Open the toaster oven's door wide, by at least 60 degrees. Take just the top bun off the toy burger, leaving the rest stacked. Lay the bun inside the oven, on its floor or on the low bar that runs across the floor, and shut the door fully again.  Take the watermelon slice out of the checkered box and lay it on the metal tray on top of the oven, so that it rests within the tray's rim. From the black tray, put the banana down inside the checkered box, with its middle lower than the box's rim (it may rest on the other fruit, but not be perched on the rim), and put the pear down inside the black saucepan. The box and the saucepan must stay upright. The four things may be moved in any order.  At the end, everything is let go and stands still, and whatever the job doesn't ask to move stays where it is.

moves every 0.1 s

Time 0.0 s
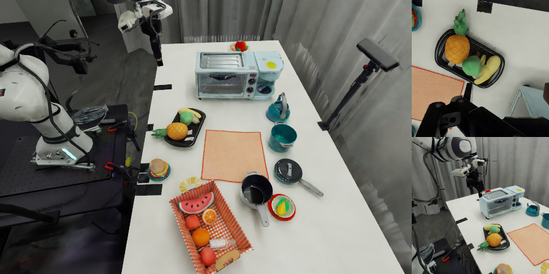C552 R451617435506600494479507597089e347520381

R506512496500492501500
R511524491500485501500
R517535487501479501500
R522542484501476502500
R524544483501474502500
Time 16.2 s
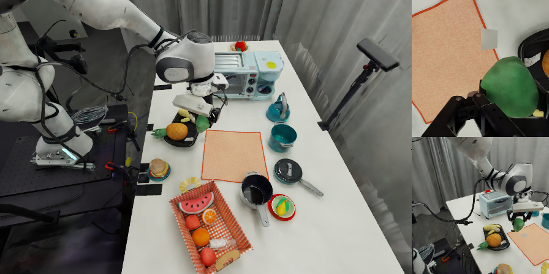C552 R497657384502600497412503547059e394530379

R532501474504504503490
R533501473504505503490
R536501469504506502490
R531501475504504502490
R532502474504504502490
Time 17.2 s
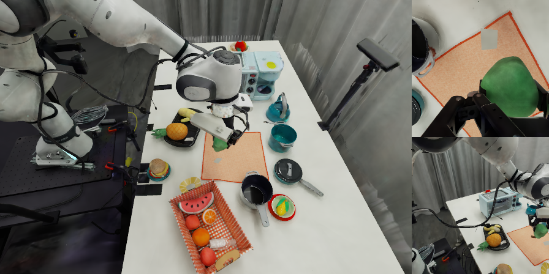C552 R514658360502600496420503560059e406538373

R536502468505505502490
R532502474504504502490
R533503473504504502490
R534503472505505501490
R537503468505506501490
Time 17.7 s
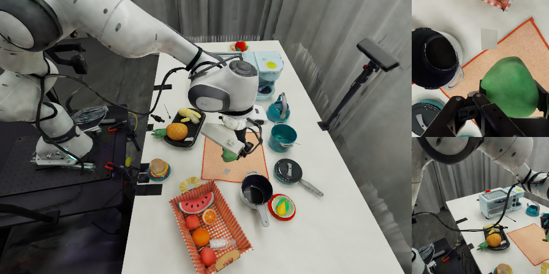C552 R522658348501600496425503566059e413545369

R532502474505505501490
R533503473505505501490
R535503472505505501490
R537503470505506501490
R533503474505505501490
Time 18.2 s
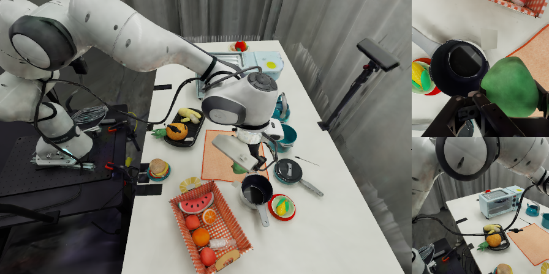C552 R531658335500600496430503571059e419554364

R531504477505505500490
R528504481505504500490
R526503484505504500490
R523502487504504500490
R521502489504503500490
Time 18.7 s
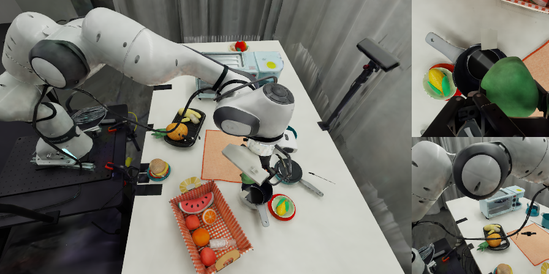C552 R537659327500600496434503575059e425563361

R518502492505503500490
R516502494505502500490
R515501494505502500490
R514501495505502500490
R513501495505502500490
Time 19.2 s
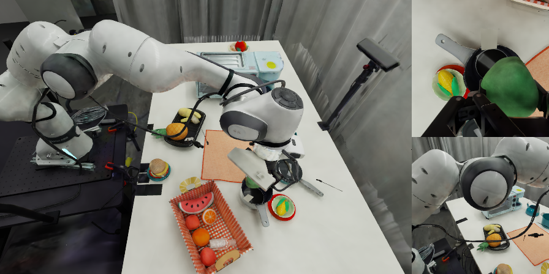C552 R541659324500600496436503577059e427569359

R511501497505501500490
R509501499505501500490
R508501501505501500490
R506501503505500500490
R505500504505500499490
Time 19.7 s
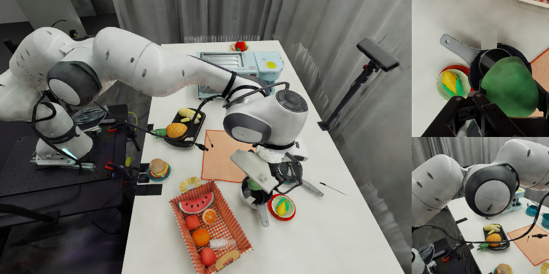C552 R542660322499600497437502577059e428573358

R504500504505500500490
R505499502504500499490
R506496500
R506495499
R504494499
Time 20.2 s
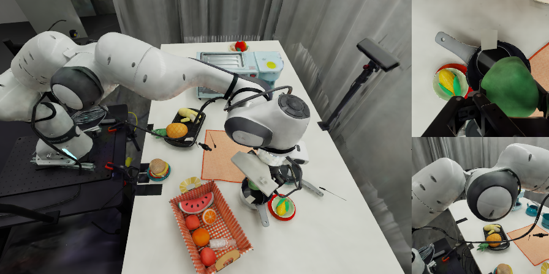C552 R543660323499600501438499578059e429576357

R502496500
R501498501
hold
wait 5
R502514503
R505529505
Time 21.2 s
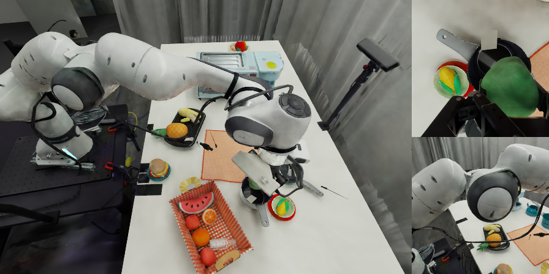C552 R543661324499600501437499577058e429577357

R506532505
R507539502
R509539499
R509536498498500497490
R509525497498501497490
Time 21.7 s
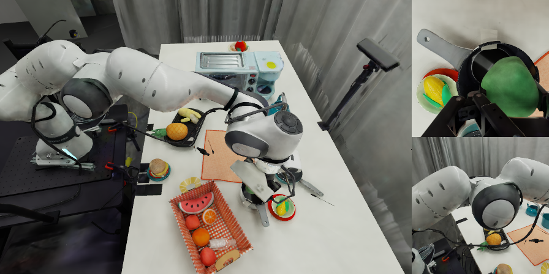C552 R543675325497600502436497577058e431583357

R509520498498501497490
R509516498498501497490
R508514498498501497490
R508514498498501498490
R508510498
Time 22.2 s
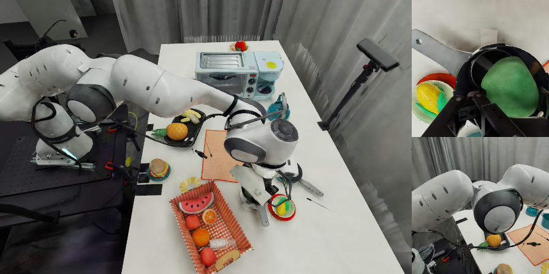C552 R543681325498600502436497577058e432586357

R508509498498501498490
R508509498498501498490
R507510498498501497490
R507508498498501497490
R507507498498501497490
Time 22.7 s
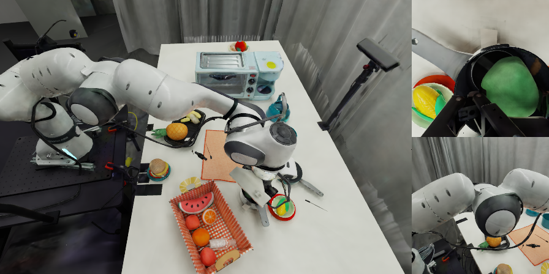C552 R543684325498600502436497577058e432589356

R506506498
R506505498
R506504498
R506503498499501498516
R507502498499501498516
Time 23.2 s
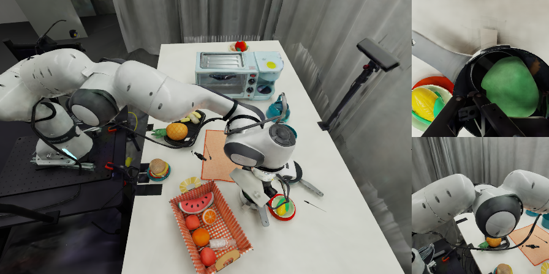C552 R543685325498600502436497577061e432589356

R507501498498501498516
R506501498499501498510
R504501498
R502501499
hold
